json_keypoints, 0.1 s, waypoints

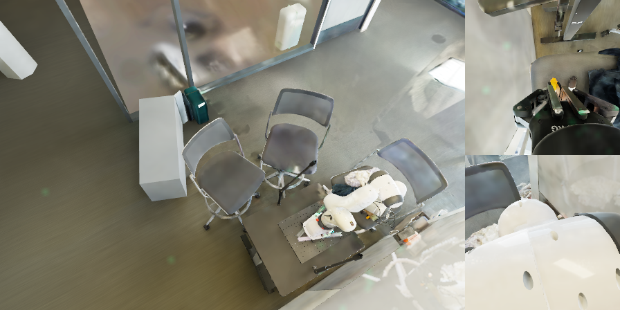R 384 -97 11, -2 -20 -98, 3 98 -20, 17. Camera -826 -131 1980, 20 44 -87, 91 -42 0
{"arm": {"points": [386.7, -72.8, 128.8, 383.6, -114.8, 14.9, 384.7, -78.2, 7.5]}}

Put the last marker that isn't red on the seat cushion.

{"arm": {"points": [383.1, -68.6, 118.9, 380.7, -102.9, 3.5, 381.5, -83.2, -0.6]}}
